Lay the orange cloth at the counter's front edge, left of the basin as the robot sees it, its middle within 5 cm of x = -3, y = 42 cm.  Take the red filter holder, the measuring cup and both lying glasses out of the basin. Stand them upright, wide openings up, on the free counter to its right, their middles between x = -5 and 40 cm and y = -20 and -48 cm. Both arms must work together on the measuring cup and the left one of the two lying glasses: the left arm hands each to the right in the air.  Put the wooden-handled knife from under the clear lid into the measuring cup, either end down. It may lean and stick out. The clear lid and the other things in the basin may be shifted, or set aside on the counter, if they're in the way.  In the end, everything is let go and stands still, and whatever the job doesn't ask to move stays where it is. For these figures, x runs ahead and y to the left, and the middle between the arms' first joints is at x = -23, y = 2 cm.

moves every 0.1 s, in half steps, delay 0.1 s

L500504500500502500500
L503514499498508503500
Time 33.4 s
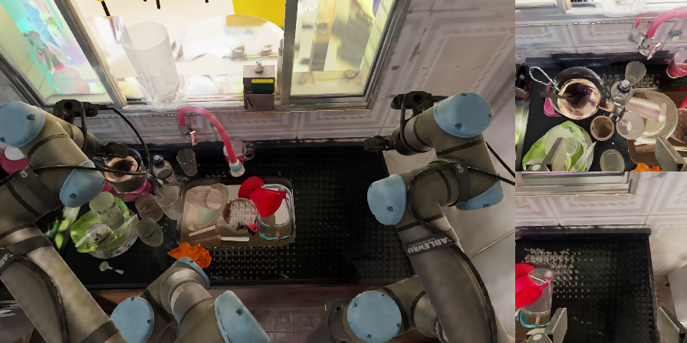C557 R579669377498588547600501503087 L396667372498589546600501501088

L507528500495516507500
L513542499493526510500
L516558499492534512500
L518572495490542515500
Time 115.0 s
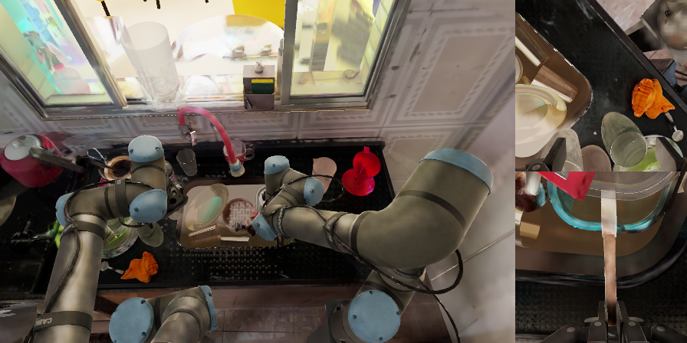C557 R512763344507588454599500514012 L421721350488598487432482429088

R499478480488498499490
R499478480491500499490
R501476481494498498490
R498474482496500499490
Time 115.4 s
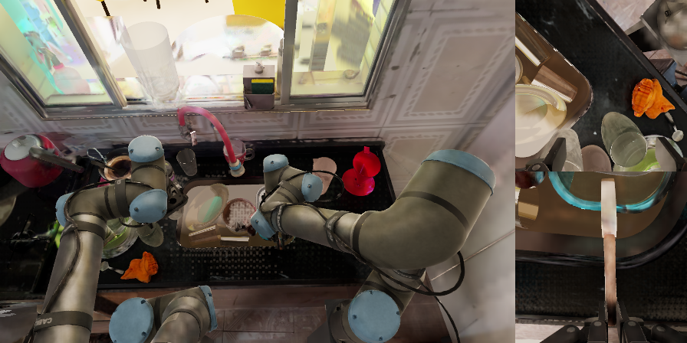C557 R512759340508585448599500514012 L421721350488598487432482429088

R498474482
R498474482497500501490
R500474483
R500476483496500499490
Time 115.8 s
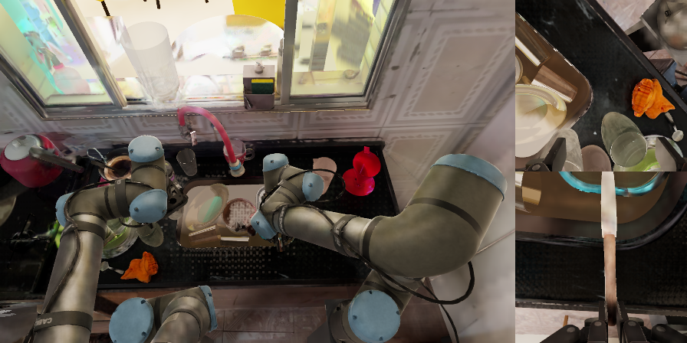C557 R512755337508584447599500515012 L421721350488598487432482429088

R499474484
R499474484
R498470489498500499490
R498470492
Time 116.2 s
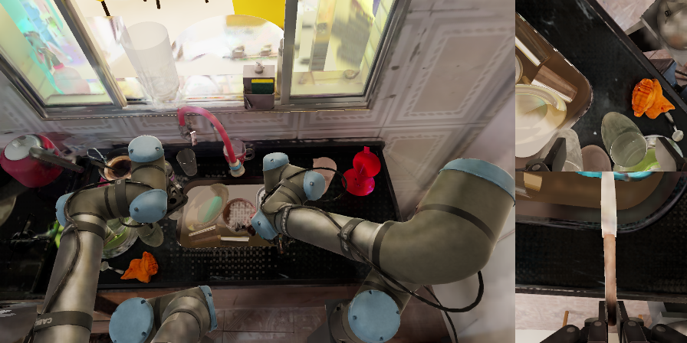C557 R512750334508583445599500515012 L421721350488598487432482429088

R498468496
R499470497497498501490
R498468499
R498470499
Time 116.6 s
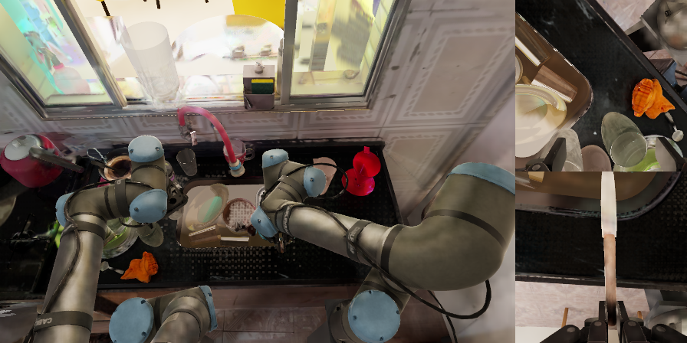C557 R512745333509582444599500516012 L421721350488598487432482429088

R497472501
R499474502
R499484502
R500492500
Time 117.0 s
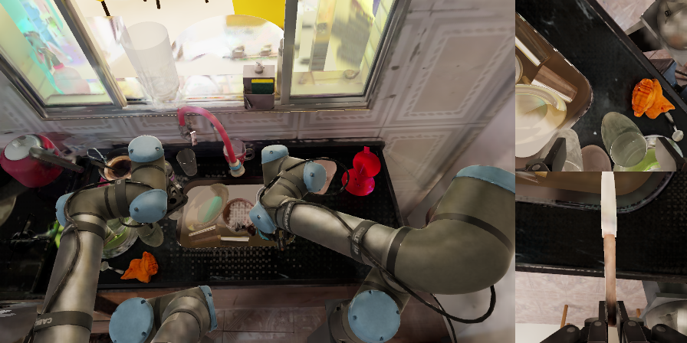C557 R512740333509582444599500515012 L421721350488598487432482429088

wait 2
R497498505500504500490
R489490516499516502490
R481478535501534503490
R475466558501550506490
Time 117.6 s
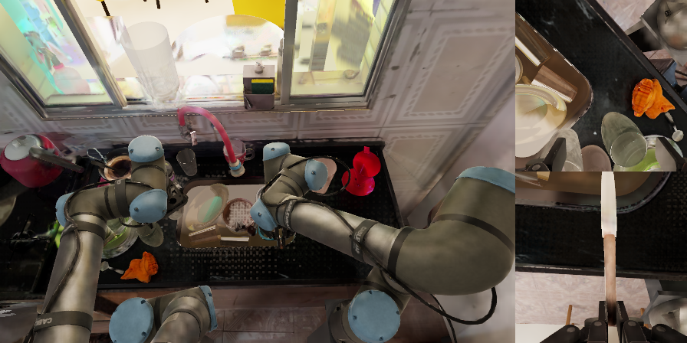C557 R511738336503582443600501506012 L421721350488598487432482429088

R473452578501564506490
R474436601499576509490
R482420618498586511490
R496406633495592514490
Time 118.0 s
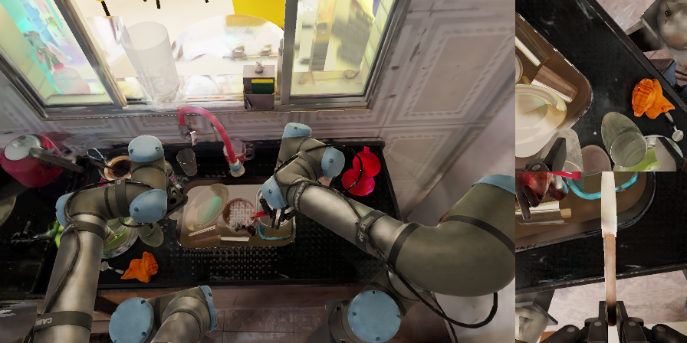C557 R506728353474582449592506462012 L421721350488598487432482429088

R512390642491594516490
R532378648486594520490
R552368647485592521490
R570366638485586526490
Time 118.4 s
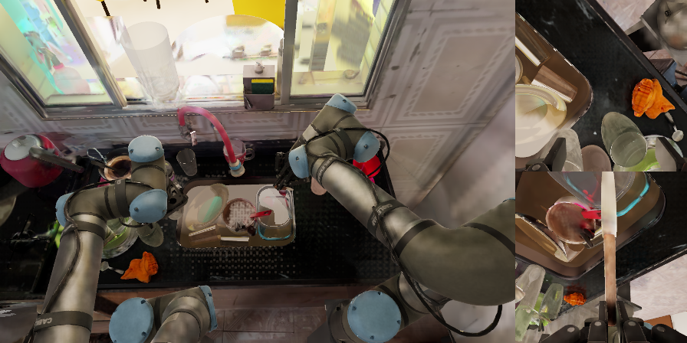C557 R511707379439574470553510416012 L421721350488598487432482429088

R585364624485580526490
R593366608485572529490
R596372590485562526490
R591388570489552524490
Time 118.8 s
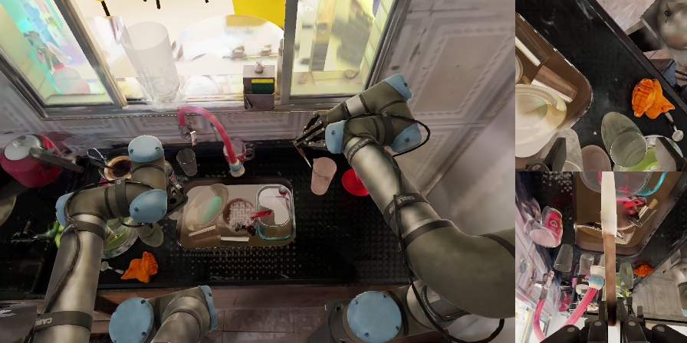C557 R527683400420560497507505400012 L421721350488598487432482429088

R581406551491540520490
R564430534493530517490
R540454520495518511490
R516480509498508503490
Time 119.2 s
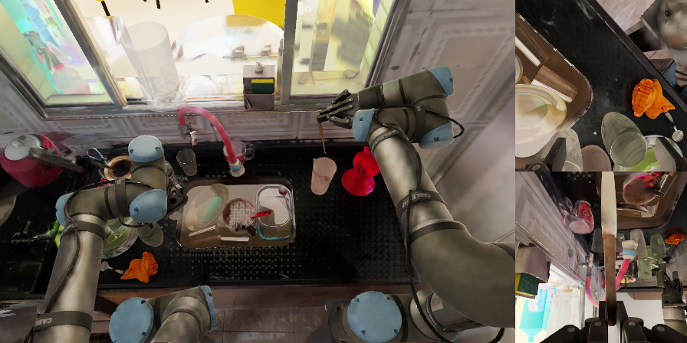C557 R540668407415551512486500401012 L421721350488598487432482429088

R503496502
hold
hold
hold
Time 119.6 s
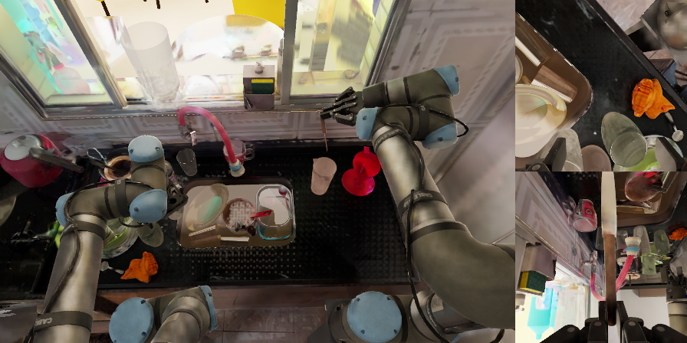C557 R540668408415551513485500401012 L421721350488598487432482429088

R502516504
R505558513
R511620522
R516672523
R521698512
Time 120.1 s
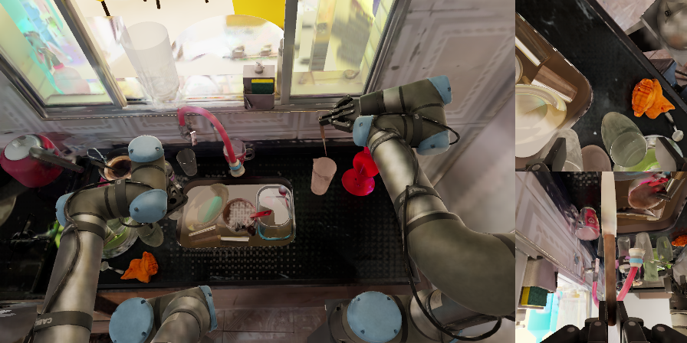C557 R542685411415551513485500401012 L421721350488598487432482429088

R521702495
R519684479
R515646471
R509594477
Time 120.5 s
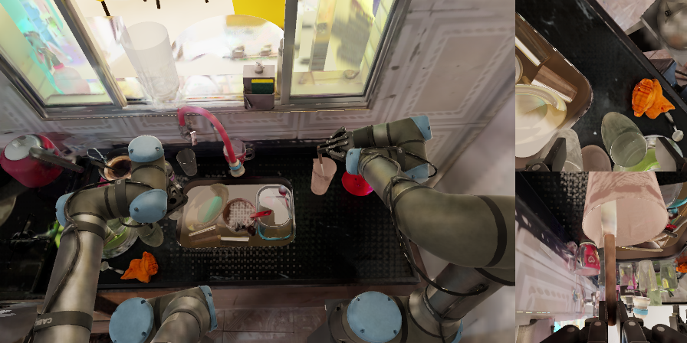C557 R545719408415551513485500401012 L421721350488598487432482429088

R503542488
R499512497
hold
hold
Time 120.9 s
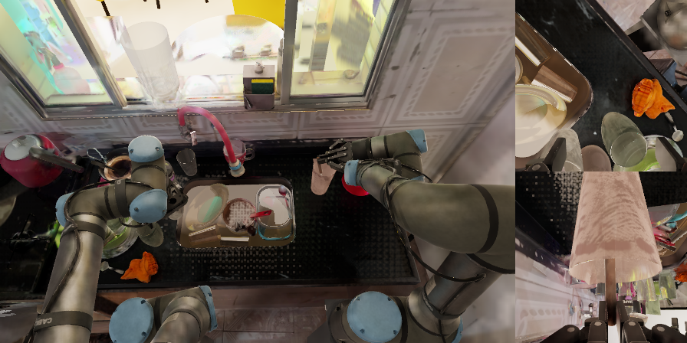C557 R546724407415551513485500401012 L421721350488598487432482429088

hold
R500502500499500502537
R500502500499500502537
R503500499500500500537
R503500499500500500525
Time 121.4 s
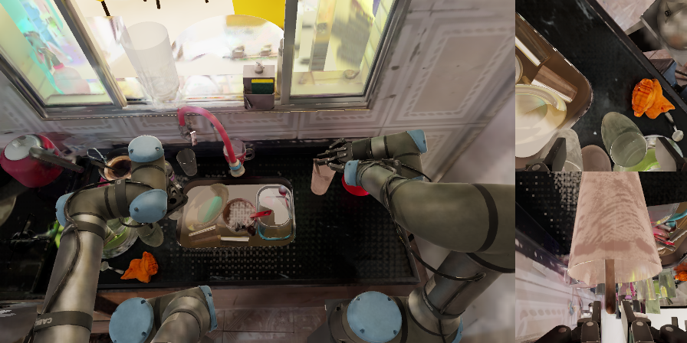C557 R545724407415550513485500401035 L421721350488598487432482429088

R508492498500500500513
R513482499
R517474497
R518472498
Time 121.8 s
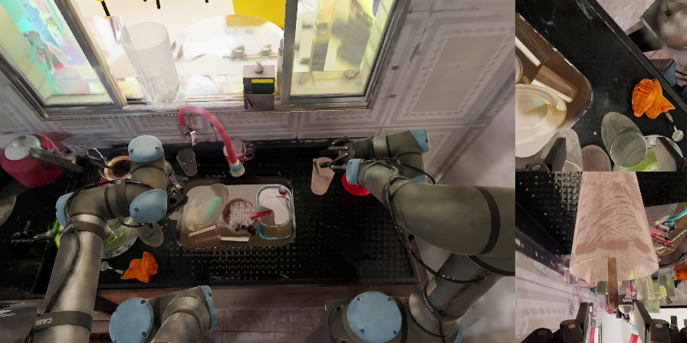C557 R547722407415551512485499401048 L421721350488598487432482429088

R516472494
R516474491
R509476484
R506478480
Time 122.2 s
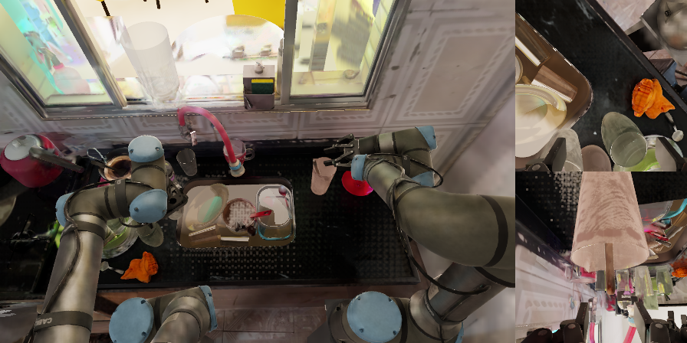C557 R550718405415551512485500401048 L421721350488598487432482429088

R503480475
R502482472
R499484473
R499484473
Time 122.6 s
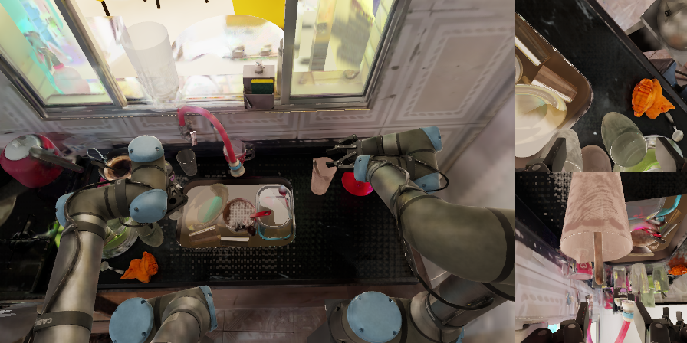C557 R550714401415550513485500401048 L421721350488598487432482429088

R501484474
R502482472
R502484472
R499484473
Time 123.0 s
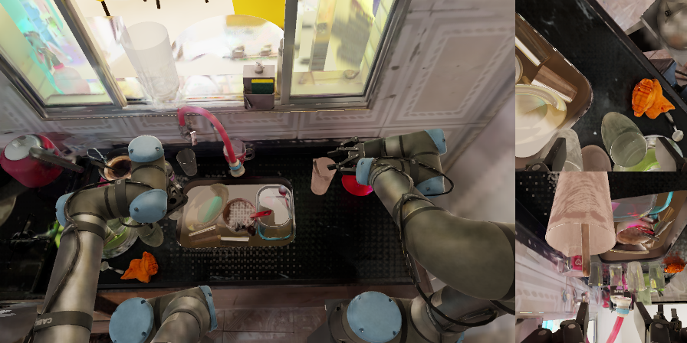C557 R551711396415550513485500401048 L421721350488598487432482429088

R499484473
R499482473
R501484474
R500486478
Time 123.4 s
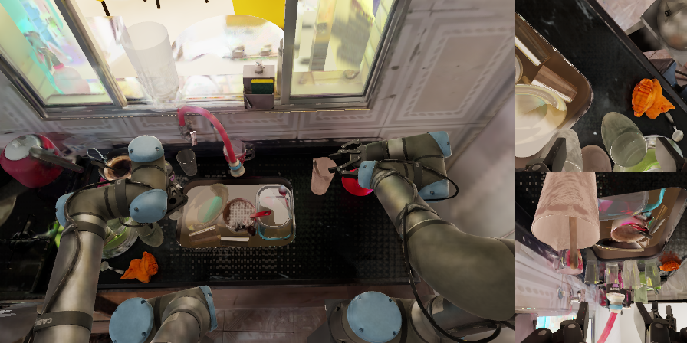C557 R551708391415550513485500401048 L421721350488598487432482429088

R502492487
R502498494
R501500498
hold
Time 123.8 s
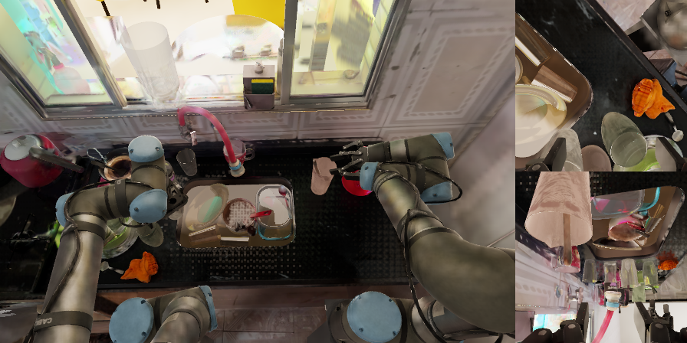C557 R551708390415550513485500401048 L421721350488598487432482429088

hold
R492506497501498498500
R475522495507490493500
R448548491515478486500
R421572484522464479500
R399594477528454473500
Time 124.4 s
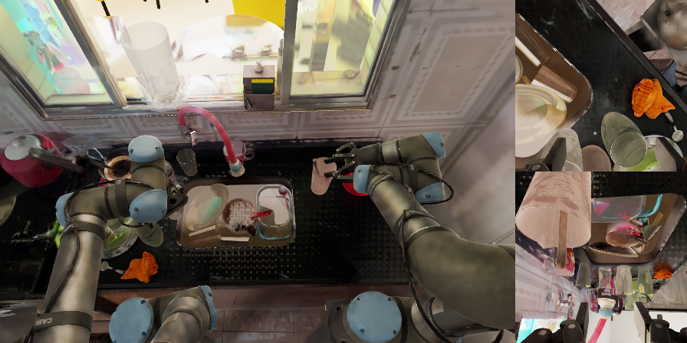C557 R543714388417556507497508400048 L421721350488598487432482429088

R385606467534444468500
R377616457542438468500
R373618449547432467500
R374616440550428469500
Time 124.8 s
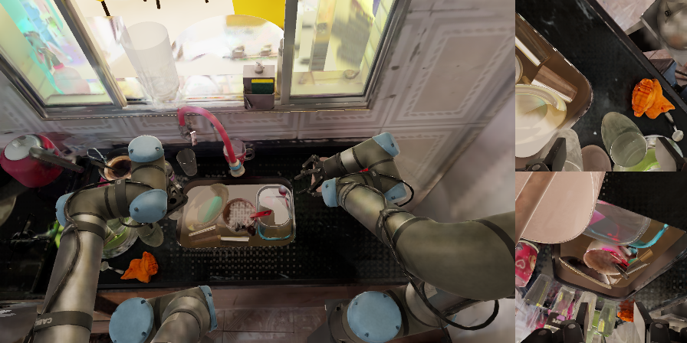C557 R521735381430572494537529412048 L421721350488598487432482429088

R376610434552426470500
R383602427553426476500
R393590426552428480500
R405576427550430484500
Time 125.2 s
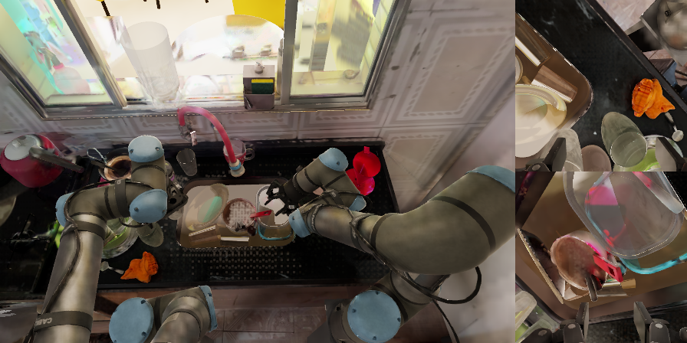C557 R499753368447584492576543452048 L421721350488598487432482429088

R417564431546436486500
R429550437541446489500
R443538446533456494500
R460526460525466495500
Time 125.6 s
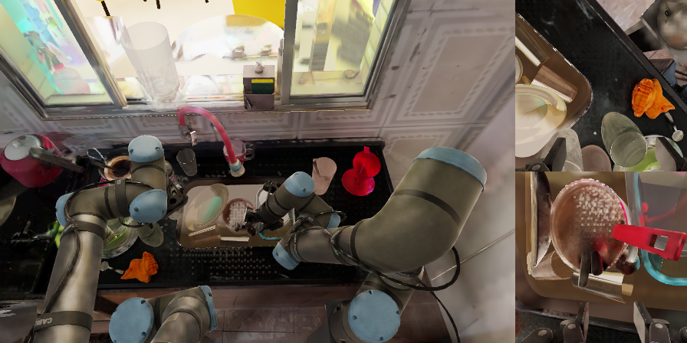C557 R485763357455589498589545495048 L421721350488598487432482429088

R477518474515478496500
R491508489507490497500
R498504496
hold
